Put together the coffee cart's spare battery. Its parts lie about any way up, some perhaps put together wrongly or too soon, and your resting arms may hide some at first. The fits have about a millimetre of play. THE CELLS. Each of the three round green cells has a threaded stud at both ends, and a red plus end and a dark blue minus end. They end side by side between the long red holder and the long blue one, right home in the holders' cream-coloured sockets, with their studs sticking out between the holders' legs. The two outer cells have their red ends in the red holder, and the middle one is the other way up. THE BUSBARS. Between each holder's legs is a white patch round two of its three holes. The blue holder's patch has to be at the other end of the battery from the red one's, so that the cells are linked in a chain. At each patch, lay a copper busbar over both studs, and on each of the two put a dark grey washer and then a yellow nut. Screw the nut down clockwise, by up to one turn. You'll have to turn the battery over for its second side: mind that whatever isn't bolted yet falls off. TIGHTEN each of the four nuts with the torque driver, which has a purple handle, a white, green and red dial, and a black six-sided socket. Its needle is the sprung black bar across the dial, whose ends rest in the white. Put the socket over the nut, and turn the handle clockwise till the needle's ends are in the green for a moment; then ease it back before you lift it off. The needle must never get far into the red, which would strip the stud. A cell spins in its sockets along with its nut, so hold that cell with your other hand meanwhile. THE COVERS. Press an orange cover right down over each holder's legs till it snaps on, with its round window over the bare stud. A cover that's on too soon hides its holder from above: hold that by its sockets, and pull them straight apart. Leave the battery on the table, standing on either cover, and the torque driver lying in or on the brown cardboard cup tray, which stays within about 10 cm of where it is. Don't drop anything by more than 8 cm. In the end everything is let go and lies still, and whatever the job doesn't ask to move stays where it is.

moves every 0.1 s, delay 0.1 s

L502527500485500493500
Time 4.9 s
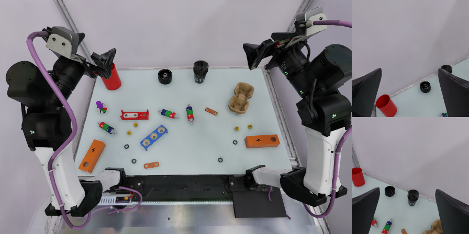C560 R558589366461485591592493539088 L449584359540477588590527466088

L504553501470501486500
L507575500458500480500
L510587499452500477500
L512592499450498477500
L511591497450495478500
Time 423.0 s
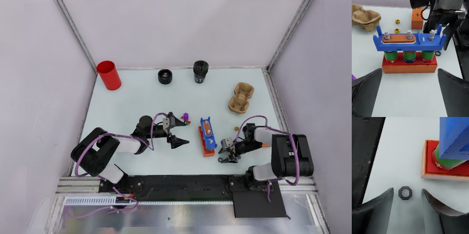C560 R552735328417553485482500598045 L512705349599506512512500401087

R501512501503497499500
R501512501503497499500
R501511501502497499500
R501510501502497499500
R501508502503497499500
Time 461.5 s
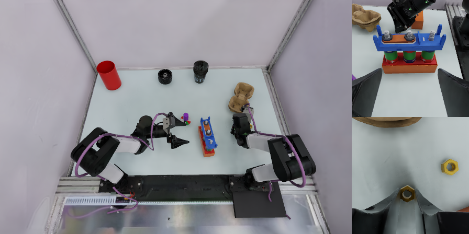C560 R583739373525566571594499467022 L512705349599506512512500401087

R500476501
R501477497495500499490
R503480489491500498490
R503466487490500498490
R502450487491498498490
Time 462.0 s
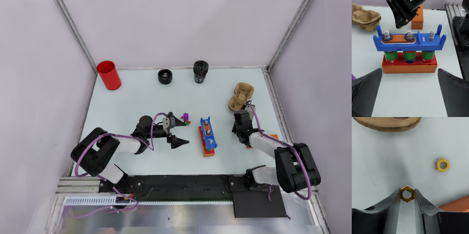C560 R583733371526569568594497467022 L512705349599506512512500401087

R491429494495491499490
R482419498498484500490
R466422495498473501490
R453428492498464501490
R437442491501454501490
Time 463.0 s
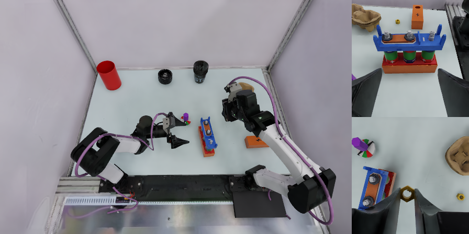C560 R552692370468565569591501541022 L512705349599506512512500401087

R441499499505462502490
R450496504506470503490
R468500505505482503490
R481509502503489502490
R489507501502494502490
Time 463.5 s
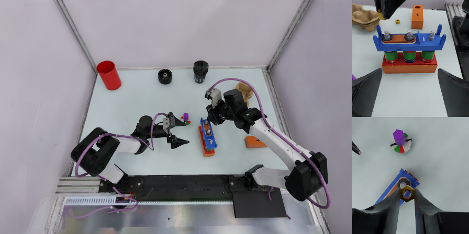C560 R537698367446566552570501572022 L512705349599506512512500401087

R493506499501496502490
R494501500500496502490
R493497501501497502490
R494498500501497502490
R494498500
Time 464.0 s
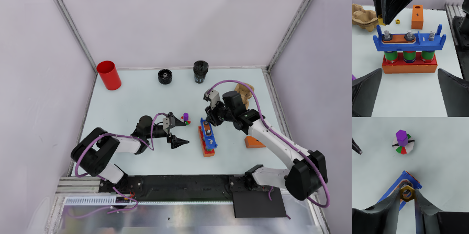C560 R535700367443565551567500574022 L512705349599506512512500401087

R495499500
R497500500
R498501500
hold
hold
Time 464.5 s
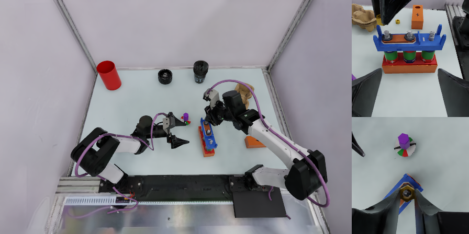C560 R534699368441564550565501576022 L512705349599506512512500401087

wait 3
R500503499
R499505498
R499508497501500499490
R500507497
R501504499
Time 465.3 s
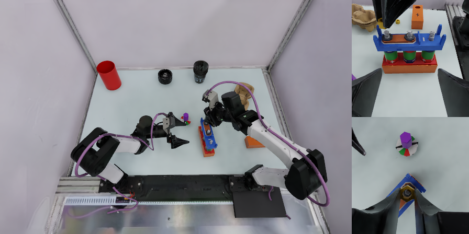C560 R533701367441564549564501577022 L512705349599506512512500401087

R502499502
R503497503502502499490
R503498502
R503498502
R503498501
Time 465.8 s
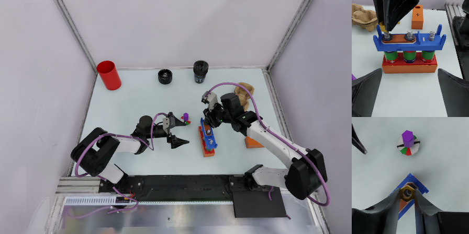C560 R533702366441564549564501577022 L512705349599506512512500401087

R502498501
R501498500
R501498500
R500498499
R500498499
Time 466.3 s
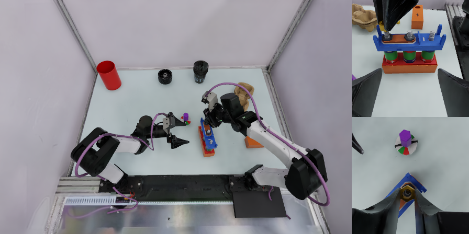C560 R533702367442565550565499576022 L512705349599506512512500401087

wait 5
R500503500
R500506500498500499490
R500508501
R500510501497500499490
R500510501497500499490
R500510501497501498490
R500510501497501498490
R500509501497501499490
R500508501497500499490
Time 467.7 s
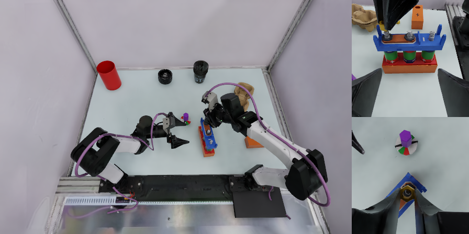C560 R533702366442564550565499576022 L512705349599506512512500401087

R500508501
R500507501
R501504501
hold
hold
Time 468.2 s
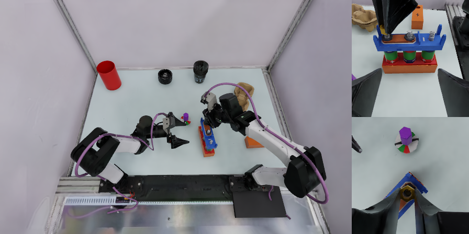C560 R533704367443566548565500576022 L512705349599506512512500401087

hold
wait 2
R500500500500500500514
R500500500500500500509
R500499500500500500507
hold
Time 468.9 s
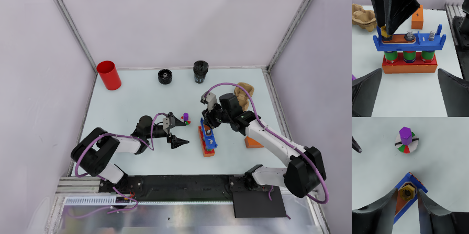C560 R533704367443566548565500576031 L512705349599506512512500401087

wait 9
R500497498
R501494496498500499500
R503489494497500498500
R504483493496500498500
R503472495
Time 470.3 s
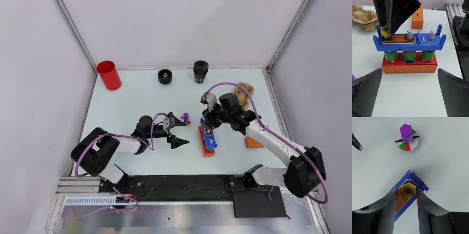C560 R534704366444568547565501576030 L512705349599506512512500401087

R503466496
R509464508503512501500
R517463520508524503500
R537486520508540503500
R554501517508551503500
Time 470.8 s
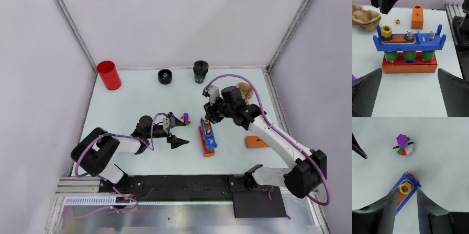C560 R535693368449567554572500569030 L512705349599506512512500401087

R565515513509558504505
R571525510508561504505
R571527512509563504506
R570526513511564504500
R571526513512564504500
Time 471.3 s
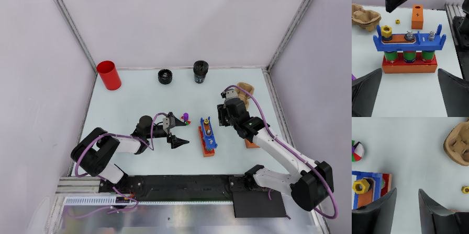C560 R554701370486564575598496521035 L512705349599506512512500401087

R572527511512565503500
R573532508511565502505
R573534505510564501505
R573535501509563499505
R573534498508561498500
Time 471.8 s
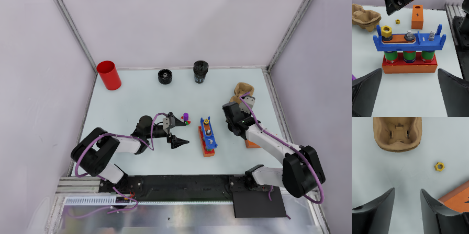C560 R579716374545560567583499445041 L512705349599506512512500401087

R565527498507555496500
R557517502507548495500
R544508505506536494500
R536504504504526493500
R525499499502516493500
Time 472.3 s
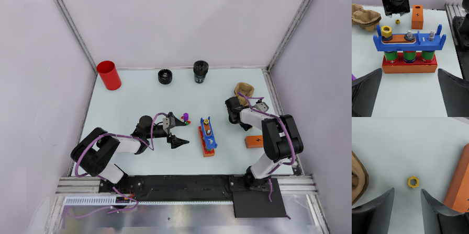C560 R598729376574559532539501408042 L512705349599506512512500401087

R517495495501510493500
R512492494500506493500
R511492494499504493500
R511492495498503493500
R511492494498503493500
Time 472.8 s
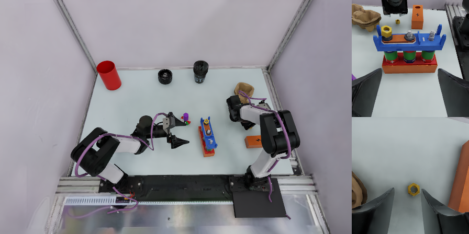C560 R601730377577558527530504405042 L512705349599506512512500401087

R509493495498502494500
R507496496498502495500
R505498497499501497500
R502499499
hold
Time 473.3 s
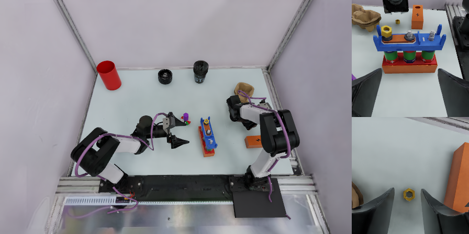C560 R604729376581553524528500404042 L512705349599506512512500401087

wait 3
R497509503502497501500
R496516506504495501500
R495521507504493501500
R495518505503493501500
R495516504501494501500
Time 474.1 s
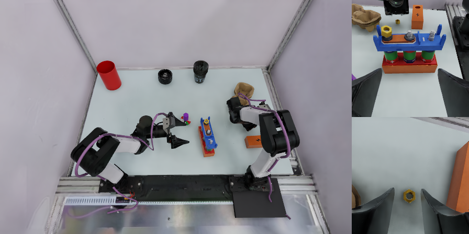C560 R604731376581553526529502404042 L512705349599506512512500401087

R495515502499496501500
R496516498497496501500
R497518495496497501500
R497517494496497501500
R497517494496497501500
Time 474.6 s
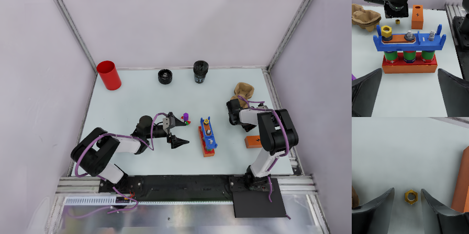C560 R604734377580552529532503405042 L512705349599506512512500401087

R497517494496497501500
R497514494496497501500
R496511496497497501500
R496509497497497501500
R496509497497497501500
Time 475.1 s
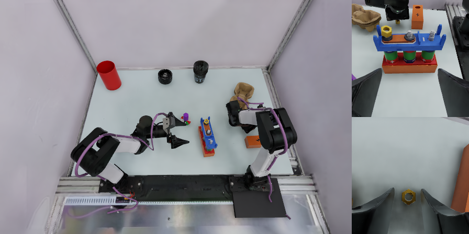C560 R604737376581552528532502405042 L512705349599506512512500401087

R496509496497497501500
R496508496497497501500
R497507497498498501500
R497505498
R497504500
R497503500
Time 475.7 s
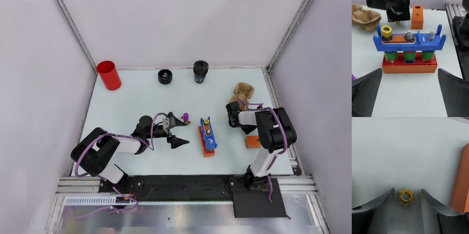C560 R604738375581552528533500406042 L512705349599506512512500401087

R498502500
R498501500
hold
hold
R500499500500500500467
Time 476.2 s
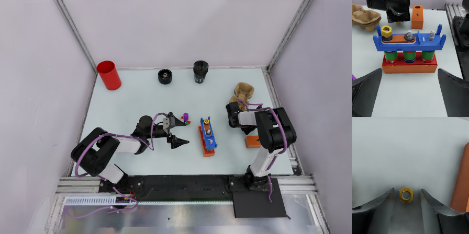C560 R603739375580553528533500406042 L512705349599506512512500401087

R500499500500500500467
R501499500500500500477
R501499500500500500488
R500499500500500500488
R501499500500500500488
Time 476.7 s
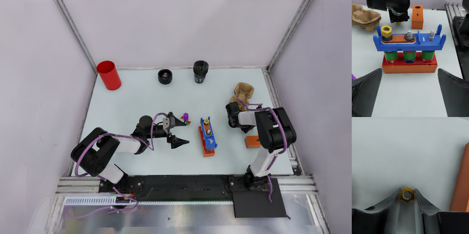C560 R603739375580553528534500406022 L512705349599506512512500401087

R501499500
R501500500
R500499500
R500499500
R501495498499500500490
R501491496498500500490
R501486495497500500490
R500481496
R500475498
R500470502
R495468505502497500490
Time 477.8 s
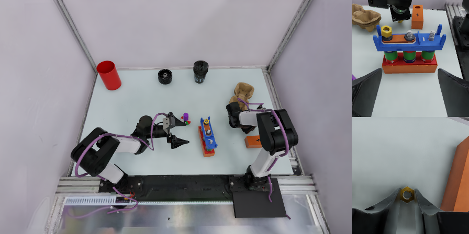C560 R604737373580555526534496406022 L512705349599506512512500401087

R490468505501494500490
R471465496499484499490
R454462488498475499490
R438457482499467499490
R435458474498464499490
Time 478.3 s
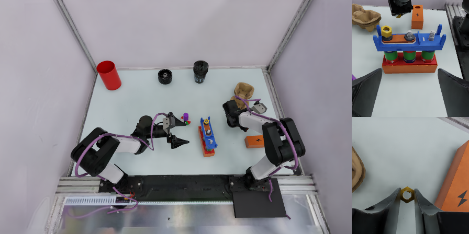C560 R594725372573554541550498413022 L512705349599506512512500401087

R435461472497463498490
R435464472496462497490
R434464474496462497490
R432462476497461497490
R429456480500462499490
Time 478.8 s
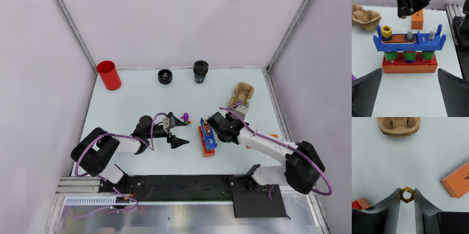C560 R568712363547554570584497446022 L512705349599506512512500401087

R427452482502463501490
R434455486504470505490
R441459490505476507490
R465481494503485505490
R481499497501492503490
